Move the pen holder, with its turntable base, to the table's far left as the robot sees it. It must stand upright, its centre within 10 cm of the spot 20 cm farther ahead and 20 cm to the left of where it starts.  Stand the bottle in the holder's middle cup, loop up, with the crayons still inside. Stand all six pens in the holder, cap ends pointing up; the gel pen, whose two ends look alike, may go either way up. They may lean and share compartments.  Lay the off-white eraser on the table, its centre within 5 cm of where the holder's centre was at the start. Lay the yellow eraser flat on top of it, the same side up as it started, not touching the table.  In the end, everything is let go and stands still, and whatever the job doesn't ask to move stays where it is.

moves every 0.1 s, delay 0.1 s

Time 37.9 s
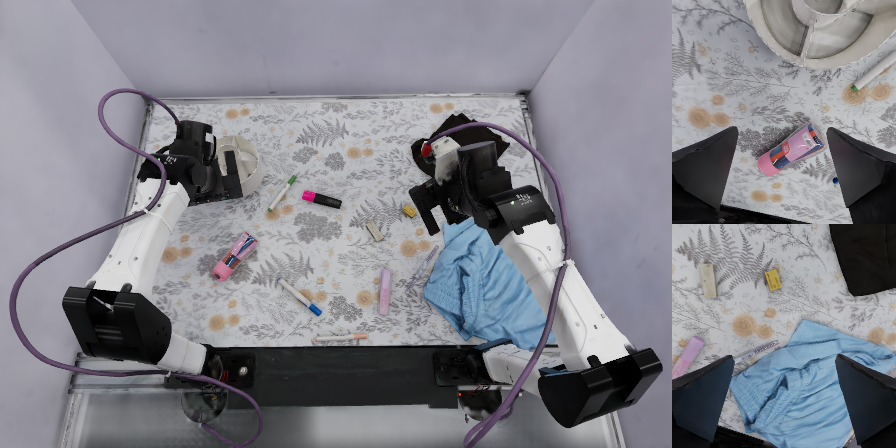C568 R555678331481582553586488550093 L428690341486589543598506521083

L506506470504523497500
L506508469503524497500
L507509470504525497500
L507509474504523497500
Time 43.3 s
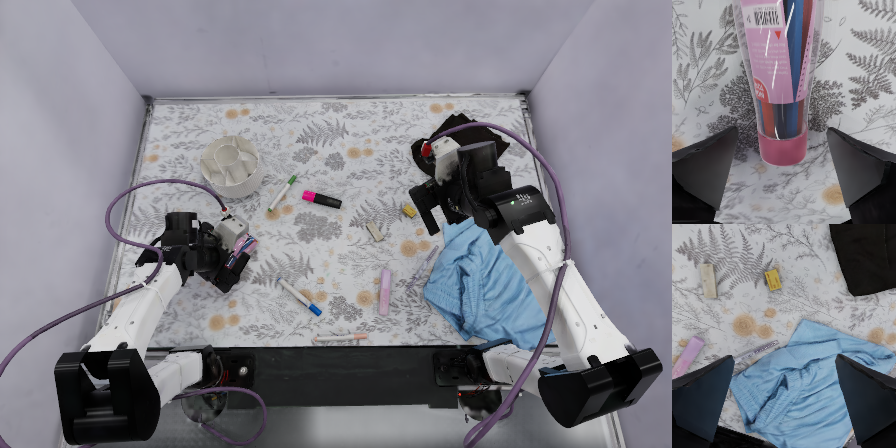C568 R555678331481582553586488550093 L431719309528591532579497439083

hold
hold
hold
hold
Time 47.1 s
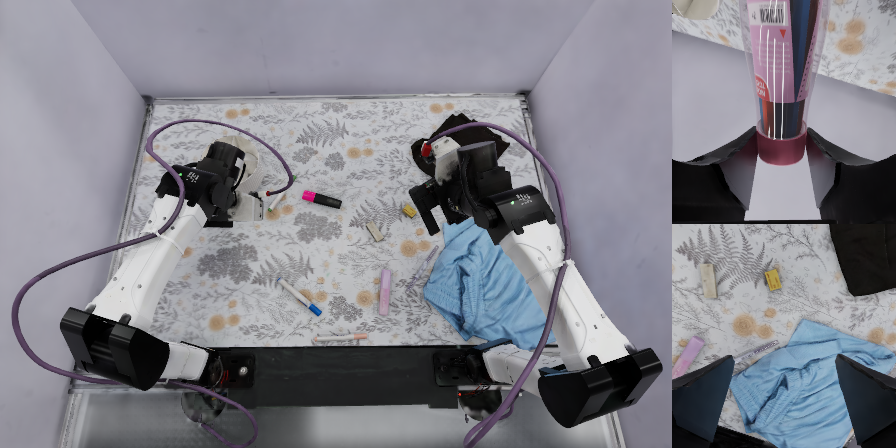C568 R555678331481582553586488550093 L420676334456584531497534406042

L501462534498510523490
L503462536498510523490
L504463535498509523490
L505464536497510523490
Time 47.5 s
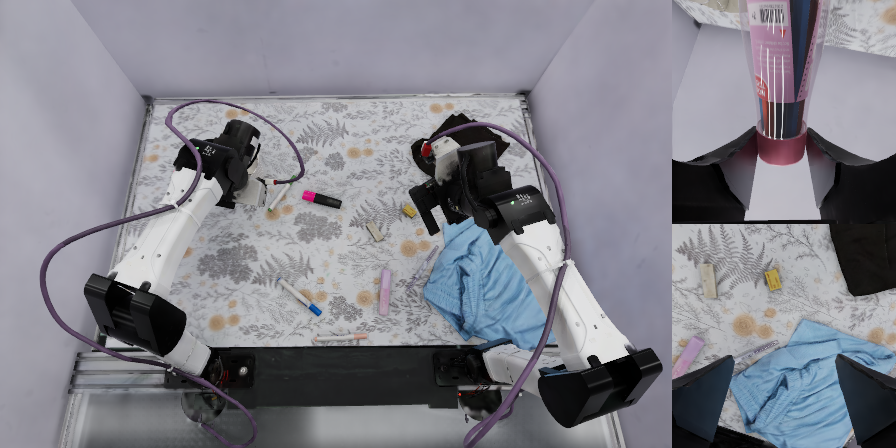C568 R555678331481582553586488550093 L422669348445576534481528406042

L505464536497509524490
L504464532497509523490
L506464534497509525490
L507465533496509527490
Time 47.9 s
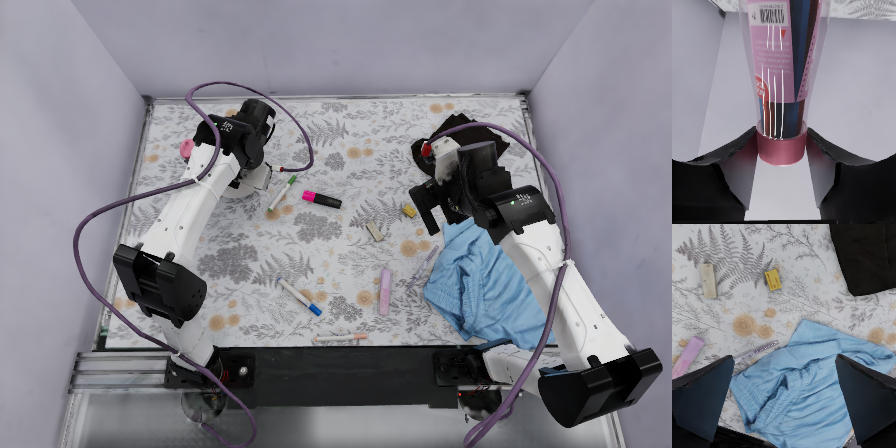C568 R555678331481582553586488550093 L425665358438570536470522407042

L506467527497508524490
L506470525496508525490
L505472520496507525490
L504470518497507524490
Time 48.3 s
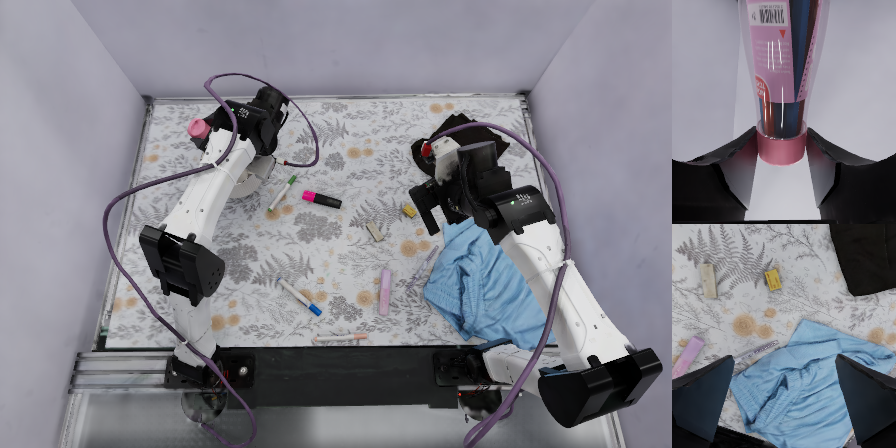C568 R555678331481582553586488550093 L427663368431561538460512409042

L504477515498505521490
L503482511499504518490
L503483510502503515490
L504483508503502512490
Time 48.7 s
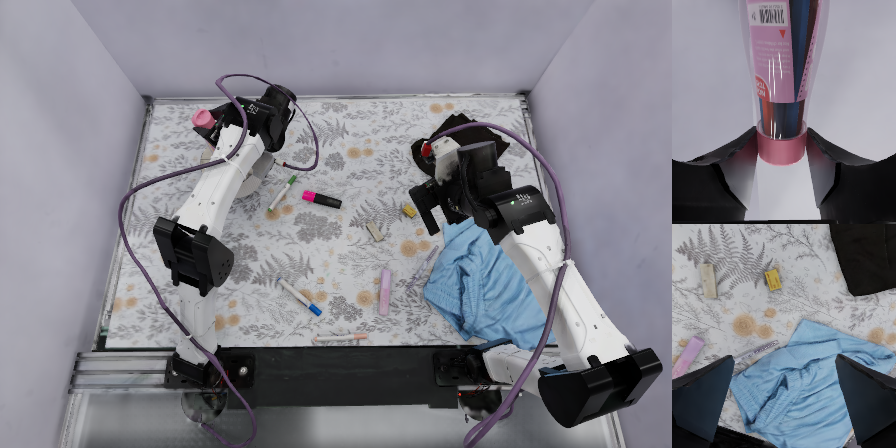C568 R555678331481582553586488550093 L428663373426554539454501411042

L503486505503501510490
L503491502503501509490
L502492501503500508490
L502493500504500508490
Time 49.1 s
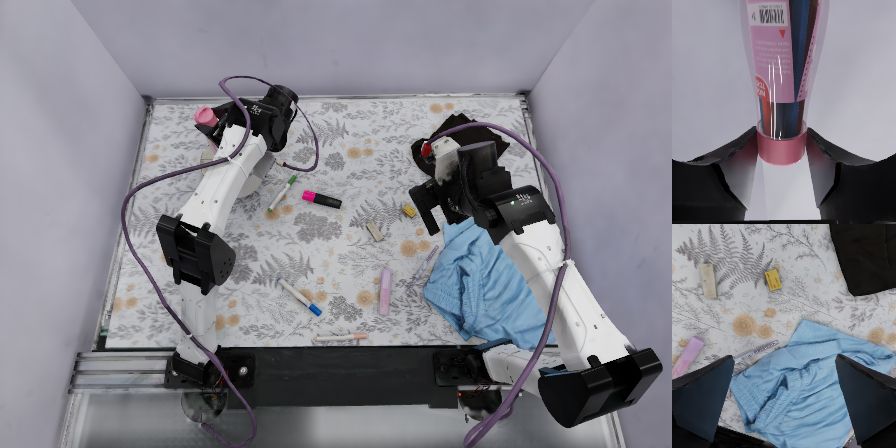C568 R555678331481582553586488550093 L429665375424552540453498412042

L501486498504500507490
L501485498504500507490
L501480497505500507490
L501479497505500507490
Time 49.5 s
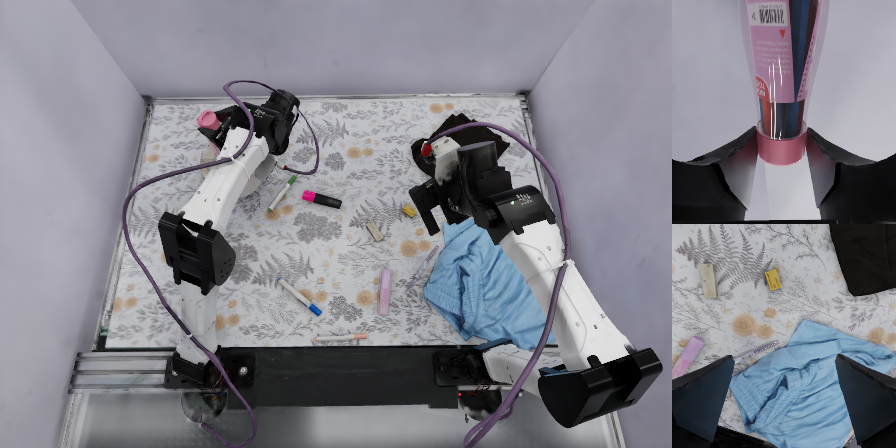C568 R555678331481582553586488550093 L429667376424552540453498412042

L501479497504500507490
L500477496504500507490
L500478496504500506490
L499480497504500505490
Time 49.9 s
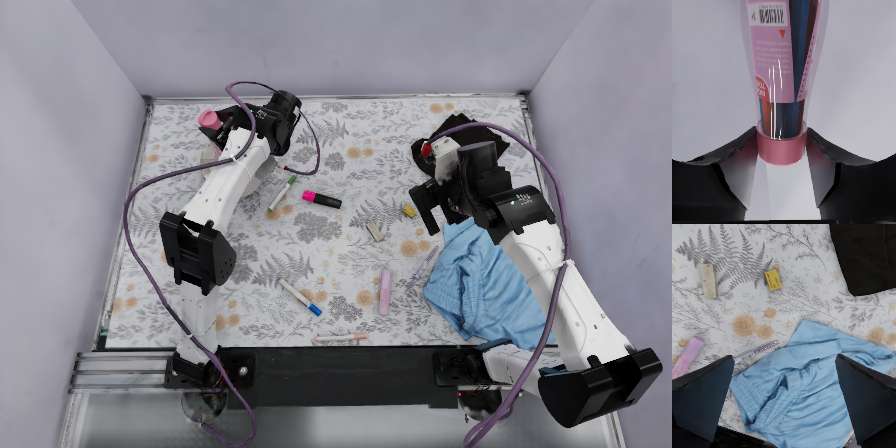C568 R555678331481582553586488550093 L430666376423550540452497412042

L497483497503500503490
L497486497503499502490
L498490498
L499496499
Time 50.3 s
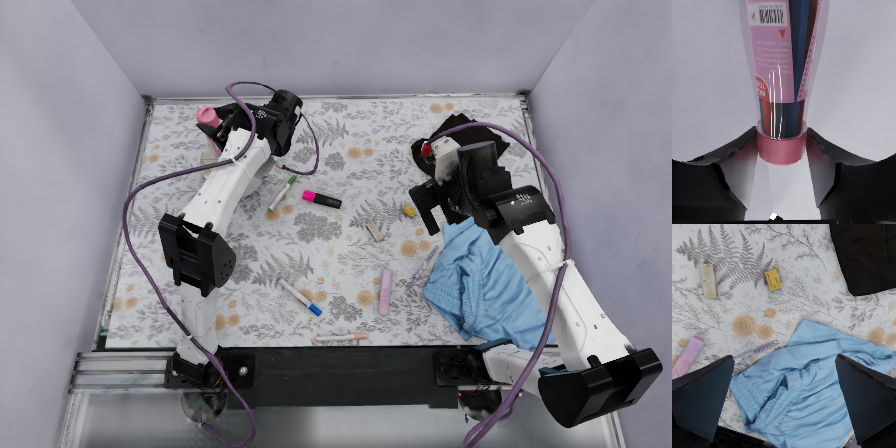C568 R555678331481582553586488550093 L429663375421545542452497412042

hold
hold
hold
hold
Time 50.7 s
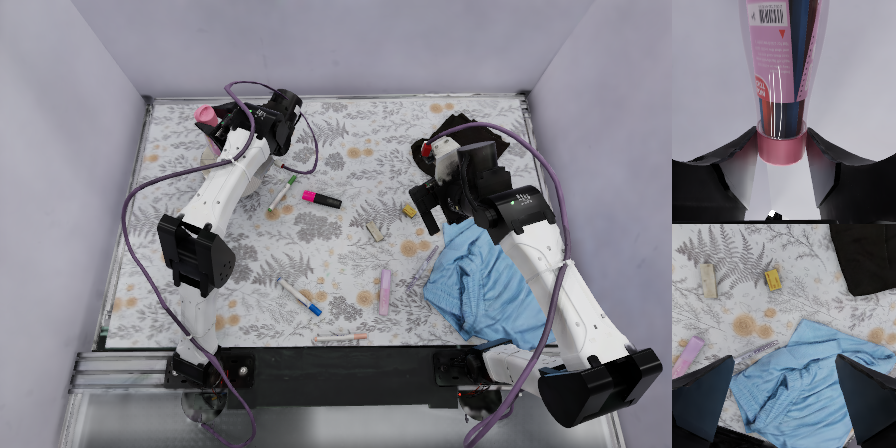C568 R555678331481582553586488550093 L429661375421545542452498412042

L500502500
L500503501
L500503501
L500503501
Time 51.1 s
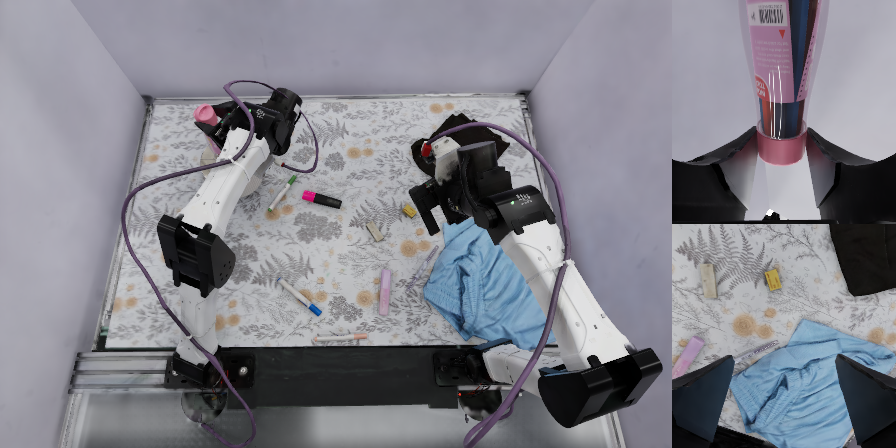C568 R555678331481582553586488550093 L429661375421544542453499412042

L500504501
L500504501
L500504501
L502507501
L503510501500501499490
L504512502
L505515502500501499490
L505511501
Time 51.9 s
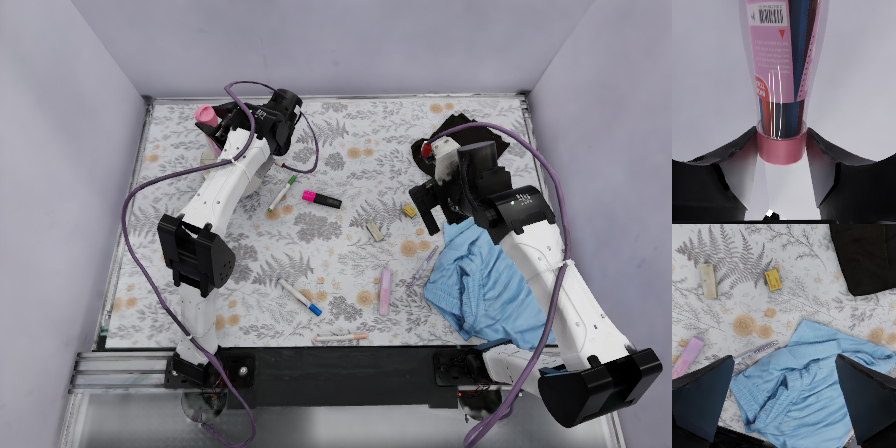C568 R555678331481582553586488550093 L429662375421545542453499412042

L505511501
L504513500
L503512500
L503512500
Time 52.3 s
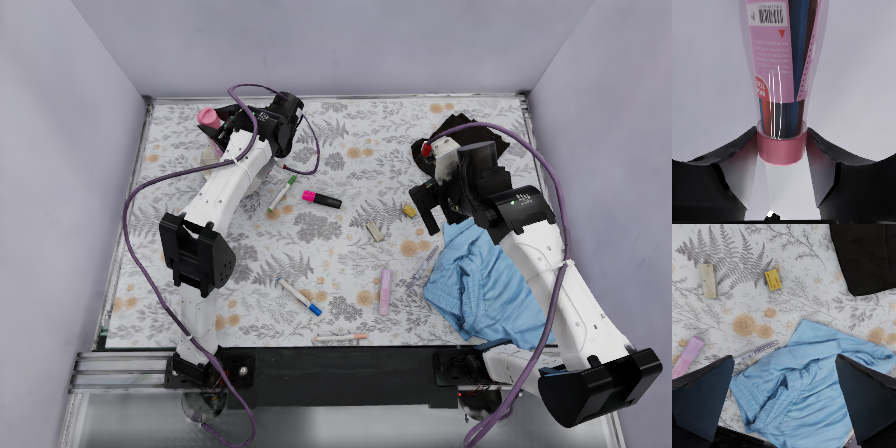C568 R555678331481582553586488550093 L430666375421545542453498412042

L503509500
L503508499
L503509499
L502509499
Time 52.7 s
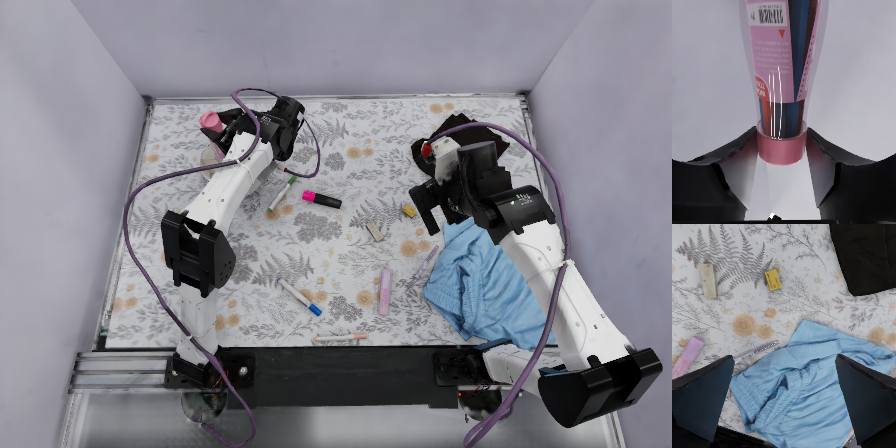C568 R555678331481582553586488550093 L430668376421545542453498412042

L502507499
L502507498
L502506498
L502506498
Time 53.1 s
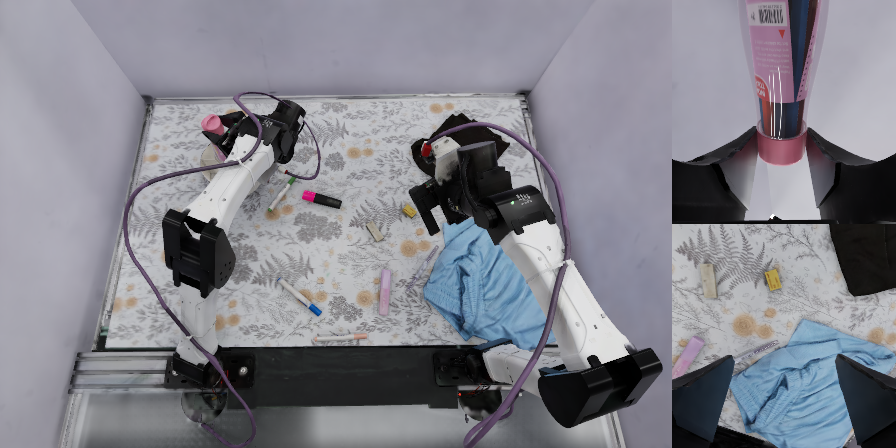C568 R555678331481582553586488550093 L430670376421545542453498412042

L503509499
L503512499
L503513499
L503516499
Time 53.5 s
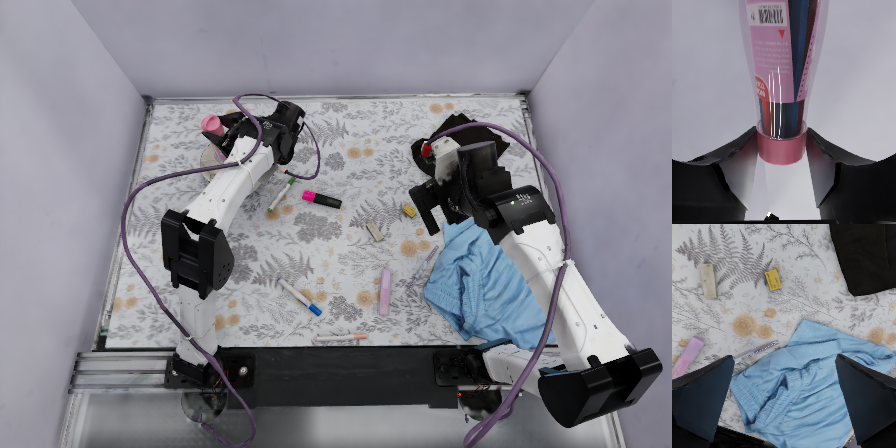C568 R555678331481582553586488550093 L430670375420543543453500412042

L503519499
L503517499
L504516499
L504515500500501498490
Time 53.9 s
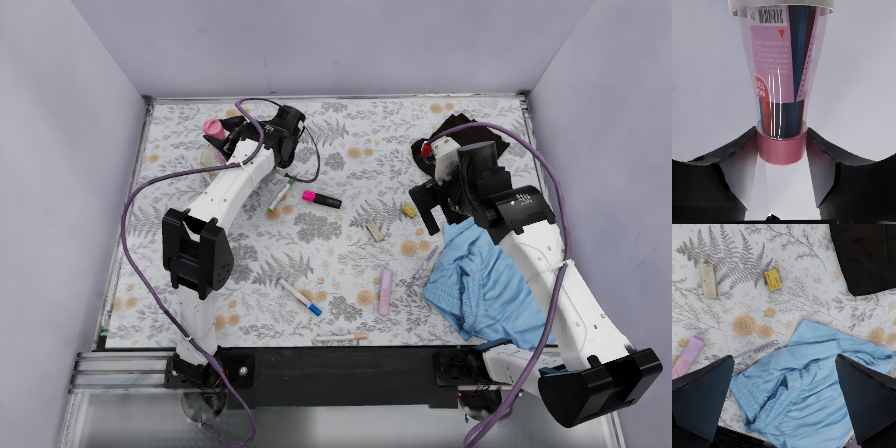C568 R555678331481582553586488550093 L430674375420543542453499412042

L504514500
L504515499501501499490
L504517499
L504516499500501500490
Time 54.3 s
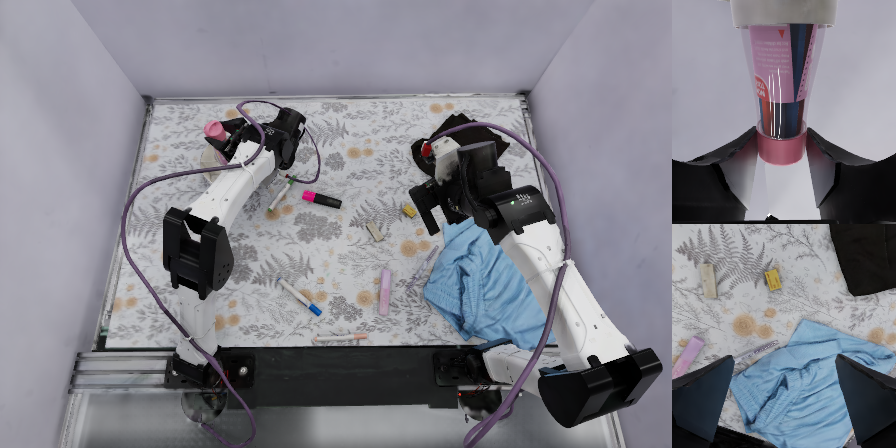C568 R555678331481582553586488550093 L430676375420543542453499412042

L504513499501501501490
L504513499
L504514499
L503512499501501503490
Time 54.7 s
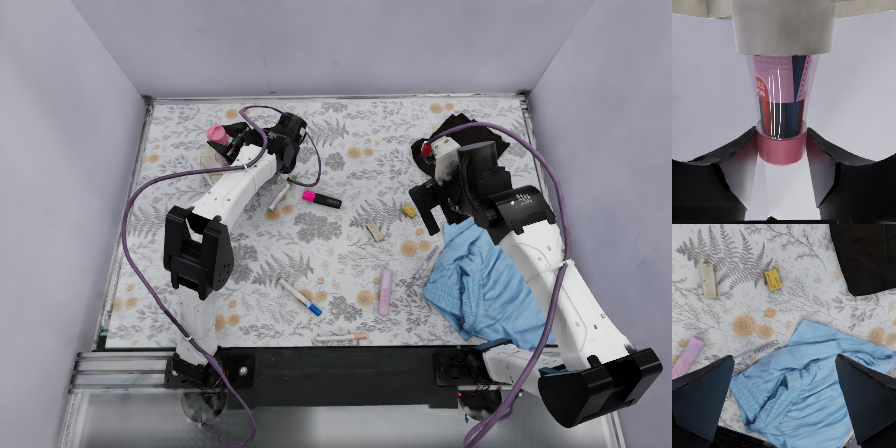C568 R555678331481582553586488550093 L430679375420543542453499412042

L503512499501501503490
L503513499501501504490
L503511499501501504490
L503511499501500504490
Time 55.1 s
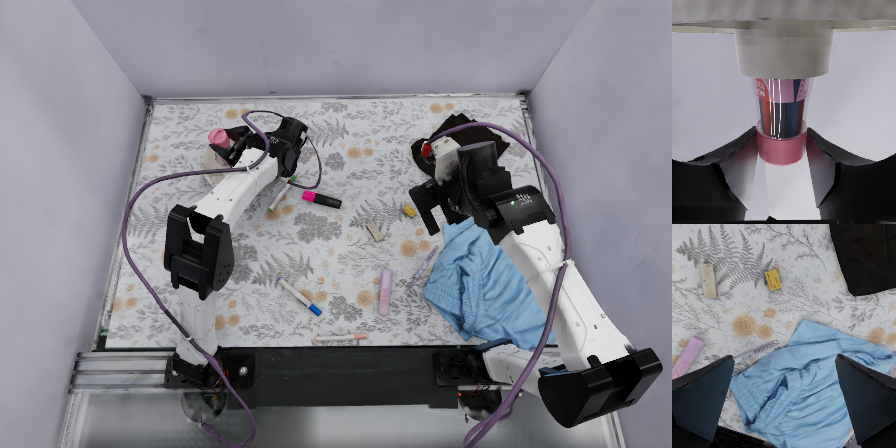C568 R555678331481582553586488550093 L430682375420543543453500412042

L503510499501500504490
L503511499500500504490
L502515499500501504490
L502517499499501503490
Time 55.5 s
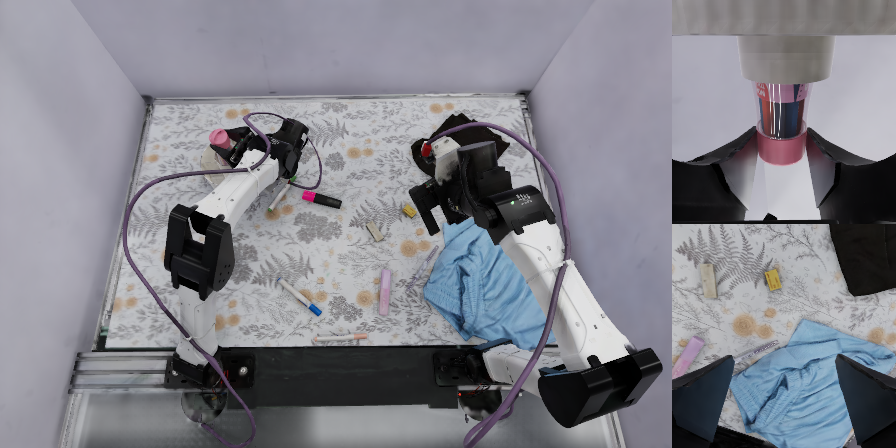C568 R555678331481582553586488550093 L430682375420541543453501412042

L503519499499501503490
L503516500
L503516500499501503490
L502518499499500503490
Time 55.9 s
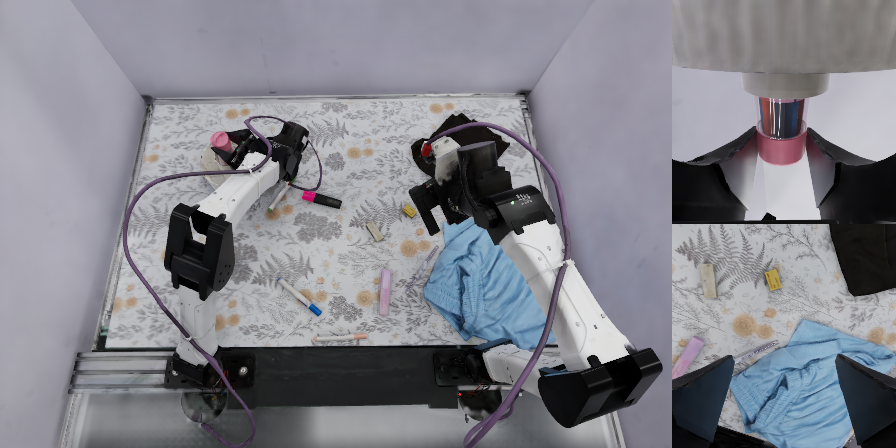C568 R555678331481582553586488550093 L430684375420541544453502412042

L502520500498500503490
L502520500498501503490
L502519500498501503490
L502517499498501503490
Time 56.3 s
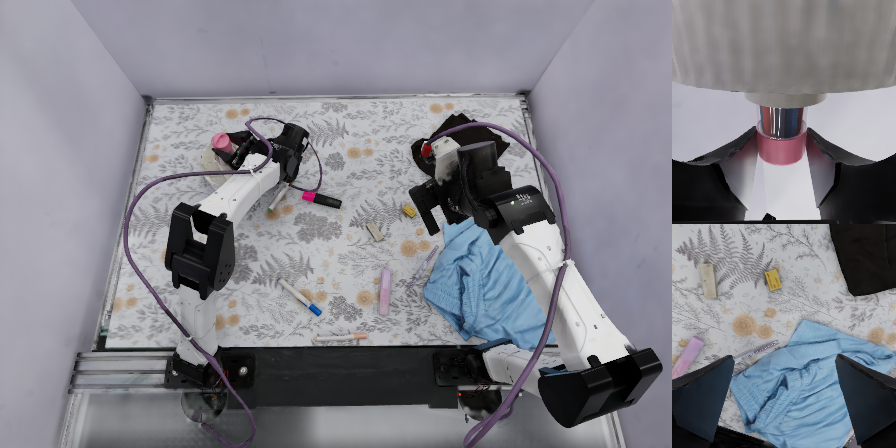C568 R555678331481582553586488550093 L430686375420541544453502412042

L502514500498501503490
L502513499498501503490
L502513499498501503490
L502512499498500503490
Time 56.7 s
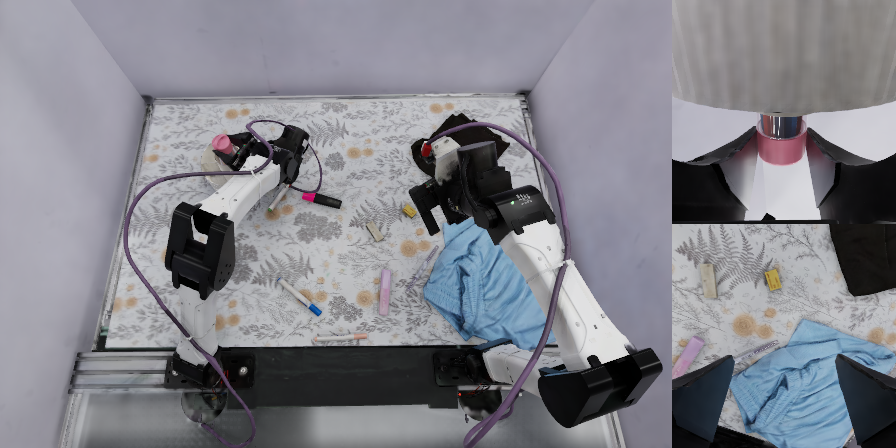C568 R555678331481582553586488550093 L430687375420540544453502412042

L502508500498500503490
L501504500
hold
L499496500
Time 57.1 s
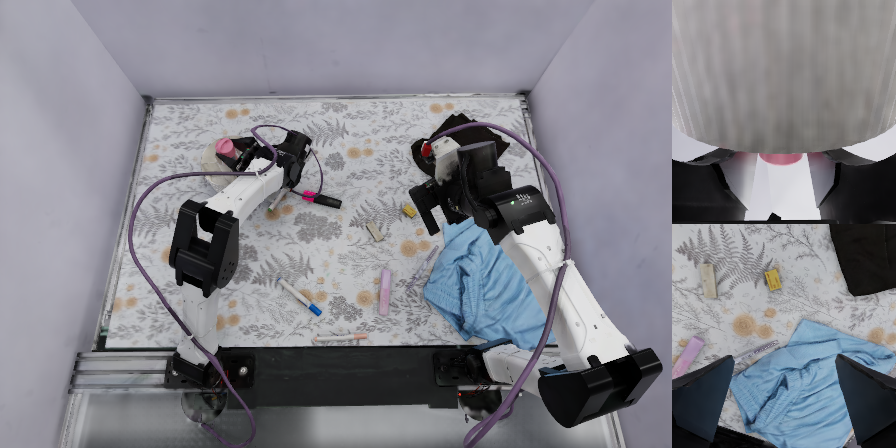C568 R555678331481582553586488550093 L431691375419539544452499412042

L499496500
L499496500
L499496500
L500496500
L500496500
L500497500
L500496500
L500497500
L500497500
L500497501
L500497501
L500497501
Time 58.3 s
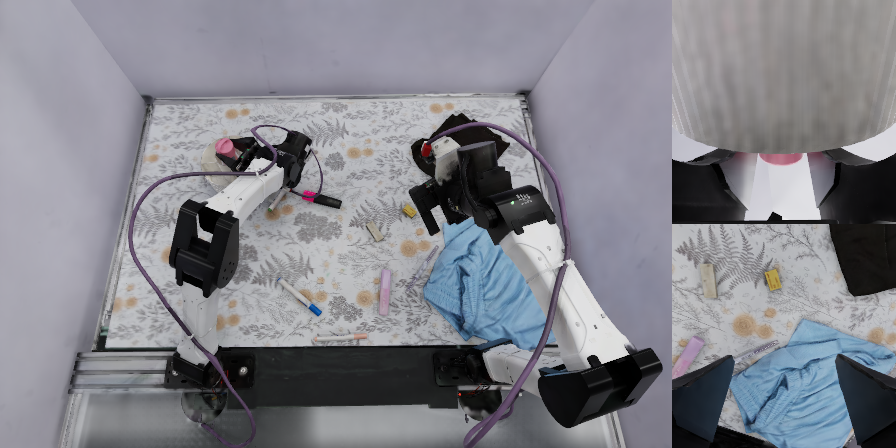C568 R555678331481582553586488550093 L431691375419539543452499412042

L500497500
hold
hold
L500499500501500499529
L500499500501500499529
